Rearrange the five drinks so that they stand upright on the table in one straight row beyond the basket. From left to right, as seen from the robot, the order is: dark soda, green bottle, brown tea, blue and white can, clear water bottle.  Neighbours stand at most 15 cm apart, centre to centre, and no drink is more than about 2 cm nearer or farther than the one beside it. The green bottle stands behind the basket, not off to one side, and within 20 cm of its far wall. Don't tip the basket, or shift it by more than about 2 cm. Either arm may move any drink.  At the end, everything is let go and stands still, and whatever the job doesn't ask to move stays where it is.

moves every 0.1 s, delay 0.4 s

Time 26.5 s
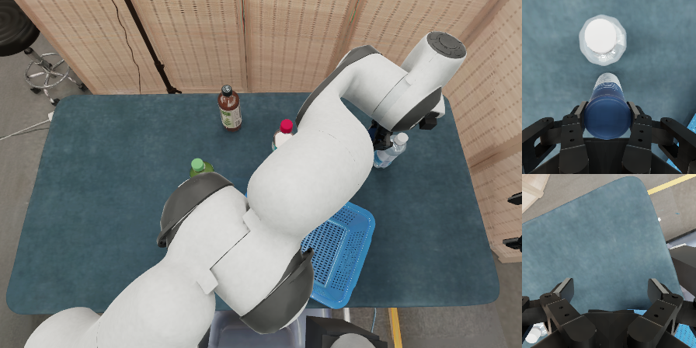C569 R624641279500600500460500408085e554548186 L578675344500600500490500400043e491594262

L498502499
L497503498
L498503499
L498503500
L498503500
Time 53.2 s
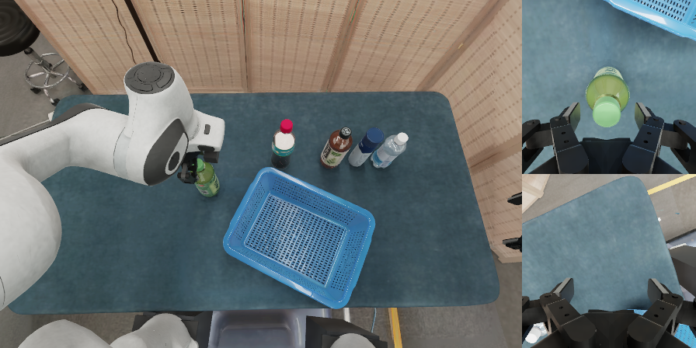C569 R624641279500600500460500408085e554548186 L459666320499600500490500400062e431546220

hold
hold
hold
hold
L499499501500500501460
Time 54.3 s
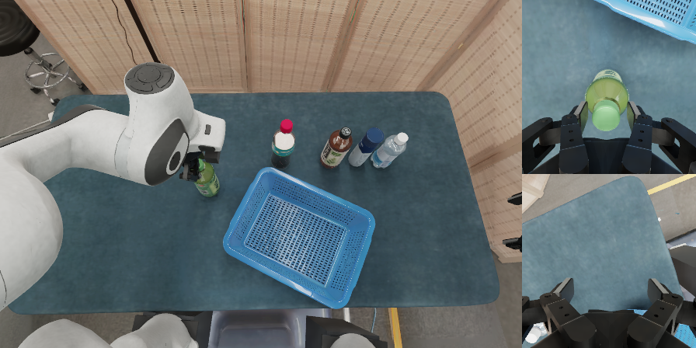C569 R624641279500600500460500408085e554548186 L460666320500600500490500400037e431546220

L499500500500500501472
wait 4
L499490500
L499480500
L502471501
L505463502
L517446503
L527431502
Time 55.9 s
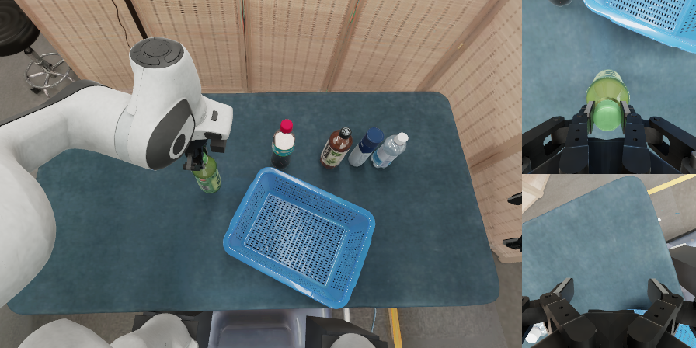C569 R624641279500600500460500408085e554548186 L465655321498600498489498401028e431546218

L554446495501498497490
L555455495500498497490
L546467495499498497490
L544479497499498497490
L545486497499498497490
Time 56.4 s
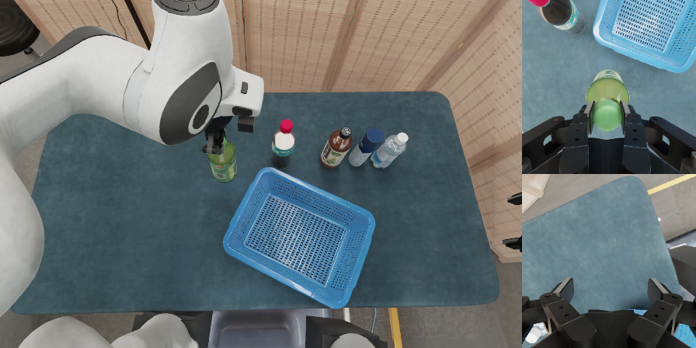C569 R624641279500600500460500408085e554548186 L479636322497600500488500401028e432546216

L547488497498498497490
L551487496498498497490
L552485496498498497490
L553483497499498497490
L542484499499497497490
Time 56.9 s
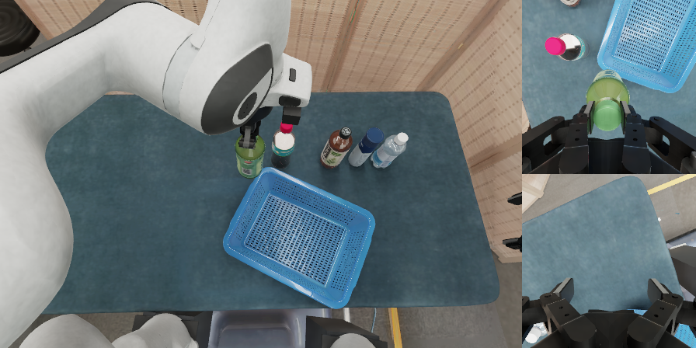C569 R624641279500600500460500408085e554548186 L496627320497600501488501401028e435546218

L542485501499497497490
L543486502498498497490
L541486503498498497490
L542490506498498497490
L543494510498498497490
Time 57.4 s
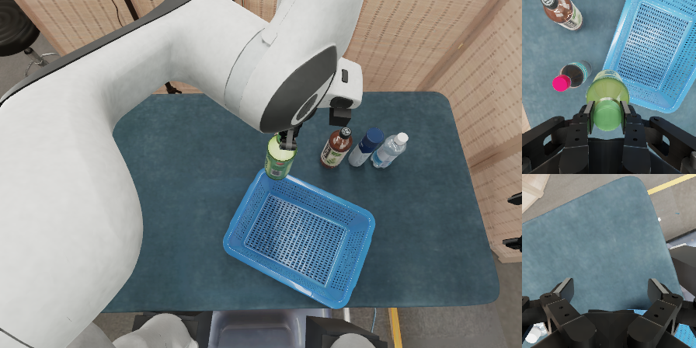C569 R624641279500600500460500408085e554548186 L513626319497600502488501401028e442547224

L538500514498498497490
L534505518498498497490
L527512524498497497490
L523518528499497497490
L518514526499497496490
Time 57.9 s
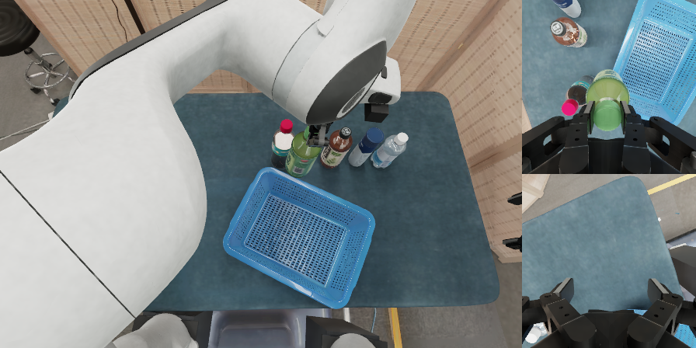C569 R624641279500600500460500408085e554548186 L527627321497600501488501401028e450549230

L513518528500498496490
L509520529500498495490
L506523531500498495490
L504515526500499495490
L503518524499499495490
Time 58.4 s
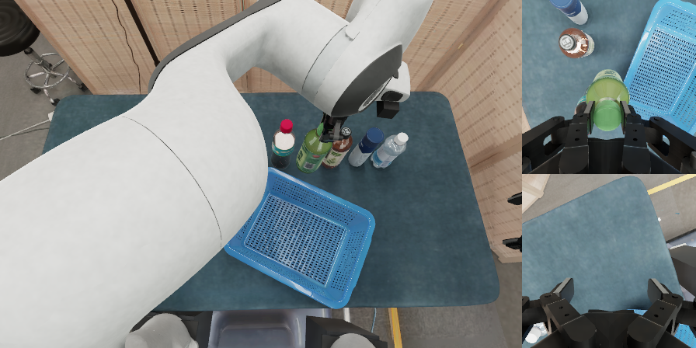C569 R624641279500600500460500408085e554548186 L535636328496600500488500401028e459554239

L503521523499500495490
L503524523499500495490
L503519520500500495490
L503517516500500496490
L503512512500501495490
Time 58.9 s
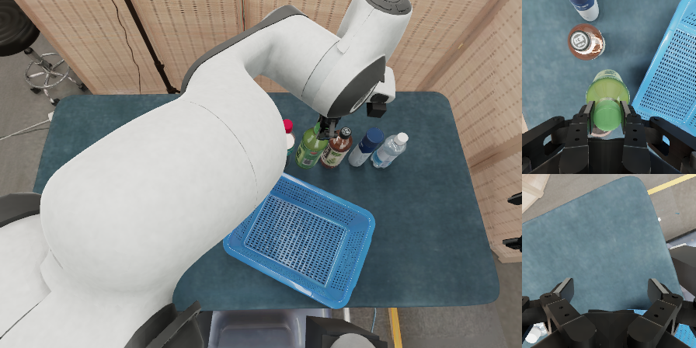C569 R624641279500600500460500408085e554548186 L536649336496600500490500400028e464559246

L503508509500501495490
L502504508500501495490
L501502507500500495490
L500500507500500495490
L500498506500500495490
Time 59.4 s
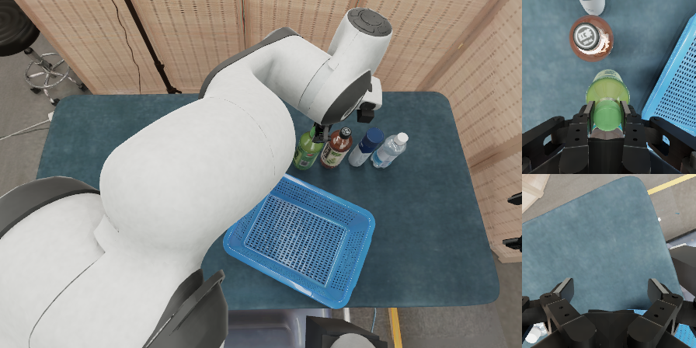C569 R624641279500600500460500408085e554548186 L536662340496600500490499400028e467563251

L499498506500500495490
L499498505500500495490
L499500504500500495490
L499500504499500496490e492498503
L499500503499500496490e493498503
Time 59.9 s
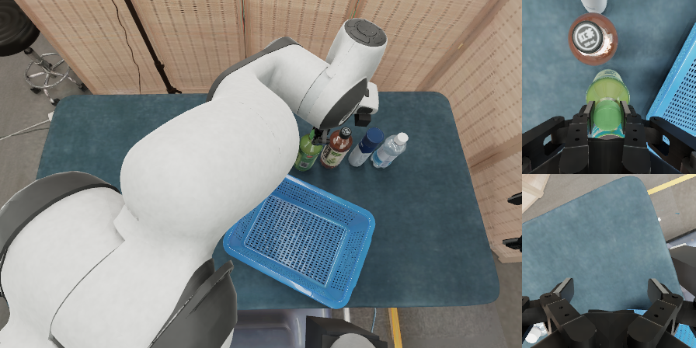C569 R624641279500600500460500408085e554548186 L537666341496600500490500400028e469564252

L499500503499500496490
L499500503500500496490
L500500502500501497490
L500500502500501497490
L499500502500501497490
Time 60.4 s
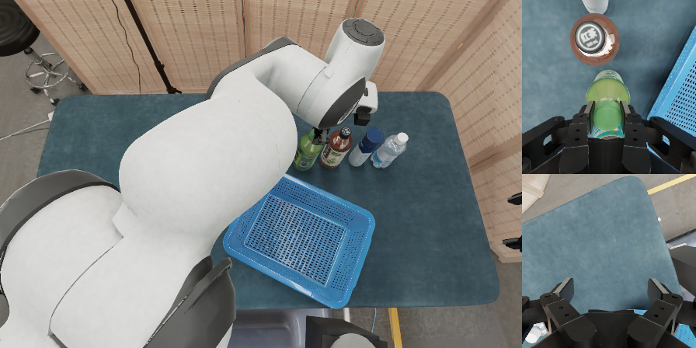C569 R624641279500600500460500408085e554548186 L537667342497600500490500400028e468565253

hold
hold
hold
hold
L500499498
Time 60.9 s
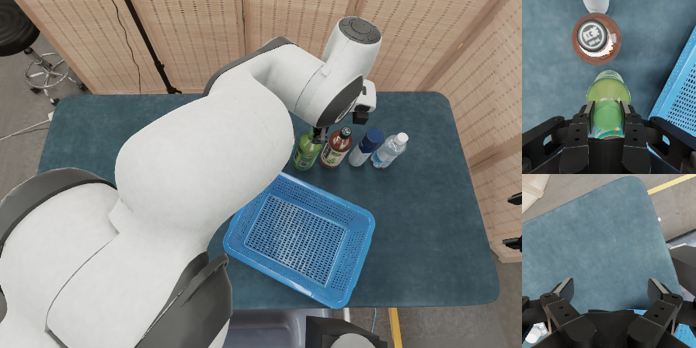C569 R624641279500600500460500408085e554548186 L536667343498600500490500401028e467565253

L500499498
L500499498
L500499498500500499514
L500500498500500499508
L500500498500500499508
L500499497
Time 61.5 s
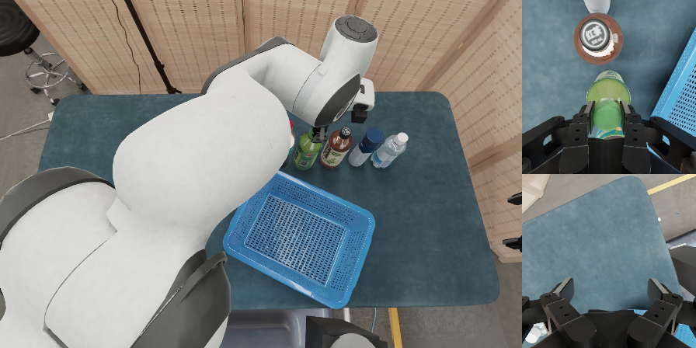C569 R624641279500600500460500408085e554548186 L536667343499600500490500401028e467564254

L499497497
L499495498
L499494498
L499494498
L499495498
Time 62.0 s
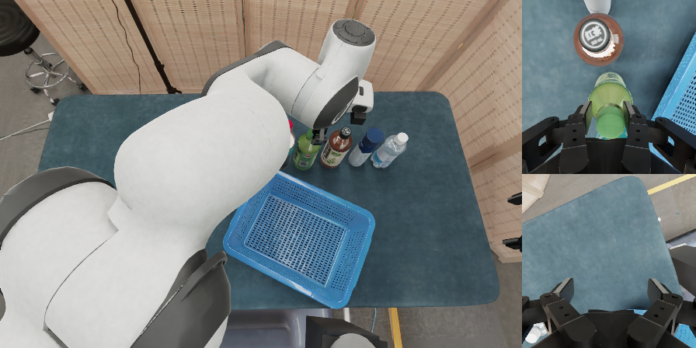C569 R624641279500600500460500408085e554548186 L537668343500600500490500401036e467564254

L499496498
L499497498
hold
L498487498500500501526
L498474498500500501526
L492462492500500500525
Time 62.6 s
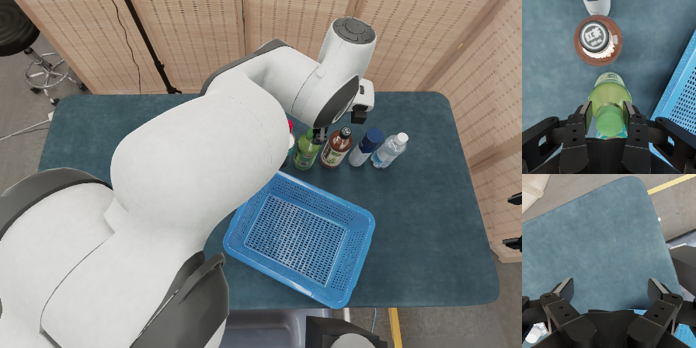C569 R624641279500600500460500408085e554548186 L537667343500600500490500401036e467564253

L487454488501500500512
L474451477501500500523
L462450467501499500523
L455462464501499500522
L453472466501499500509
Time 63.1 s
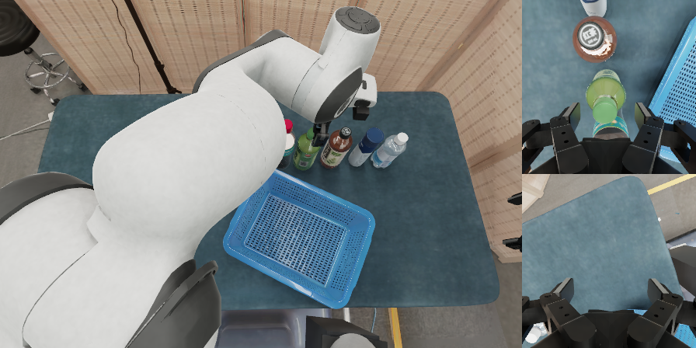C569 R624641279500600500460500408085e554548186 L535660341500600499489499401062e464561250

L450486470
L449496474
L448501477
L459503484
L460502485
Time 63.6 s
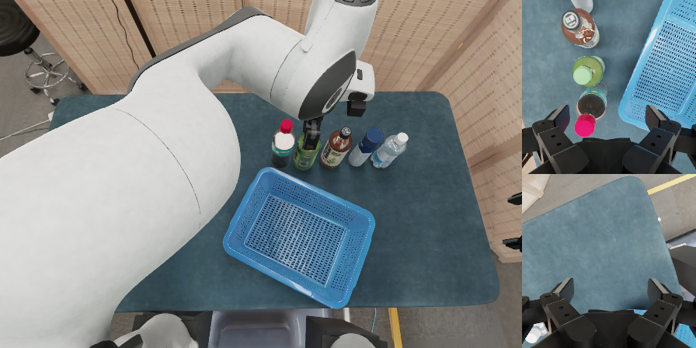C569 R624641279500600500460500408085e554548186 L525643331500600499490500401085e454553238

L459501486
L455501484
L461501488
L459500487503500500500
L458500486503500500500
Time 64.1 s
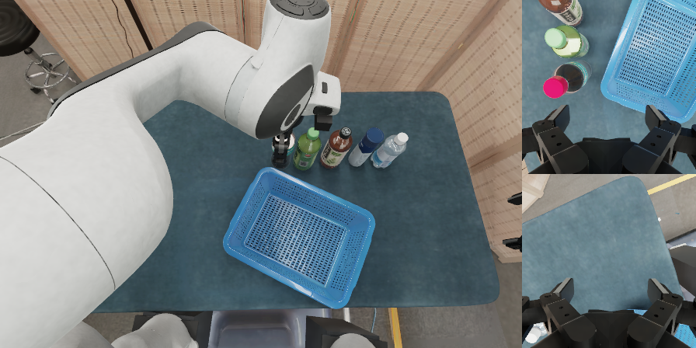C569 R624641279500600500460500408085e554548186 L509642323500600498490498401085e444548228

L454500485504501501500
L460500489504501501500
L457500488504500501500
L455499488504500501500
L450500487504500501500
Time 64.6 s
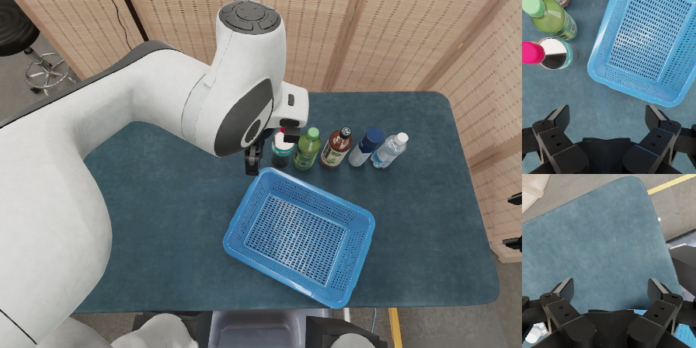C569 R624641279500600500460500408085e554548186 L496642316501600496490497401085e437546219

L457500489504501502500
L456499487504501502500
L455499486504501502500
L452499485504500502500
L457498487503500502500
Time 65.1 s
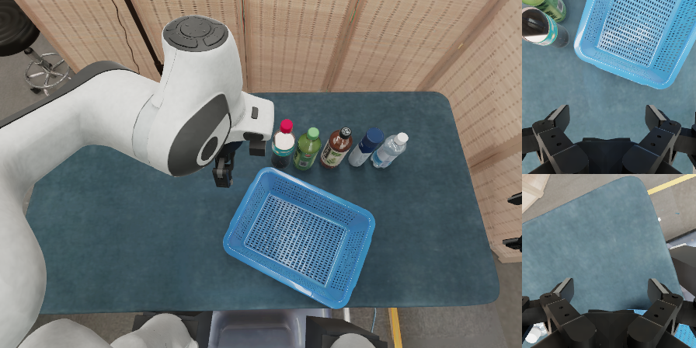C569 R624641279500600500460500408085e554548186 L482641310501600496490497401085e429546209

L460498488503500502500
L465498490503500502500
L469499492503500502500
L472499493503501502500
L475499495503501502500
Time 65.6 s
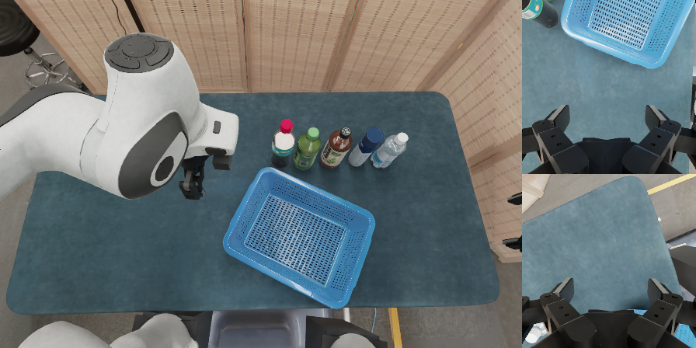C569 R624641279500600500460500408085e554548186 L468641305502600497490497401085e423548199

L477499496503500502500e496506483
L479499497503500502500e497505485
L480499498503500503500
L482499498503500503500
L483498498502500503500
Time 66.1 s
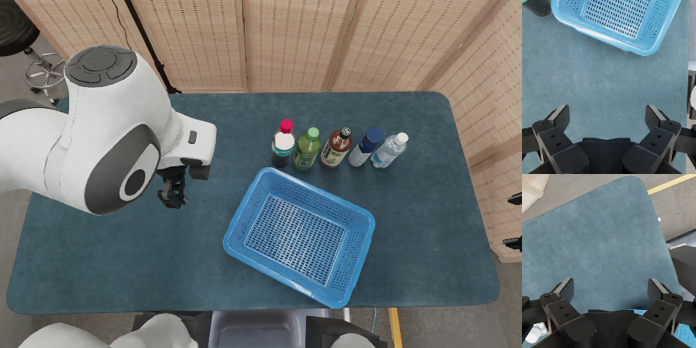C569 R624641279500600500460500408085e554548186 L461641301502600498490498401085e420550192

L485498499502500503500
L486498500503501503500
L488499501503501503500
L489499502503500503500
L490499502503500503500
